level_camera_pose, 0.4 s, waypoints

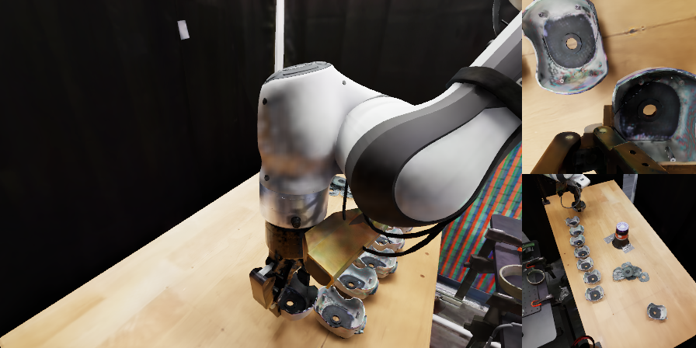R 46 367 279, 3 100 -3, -74 0 -68, 65. Camera 442, 0 46 89, 100 0 0
R512592320503600497426500432065

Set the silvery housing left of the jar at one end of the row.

R512592310501600500436500423039
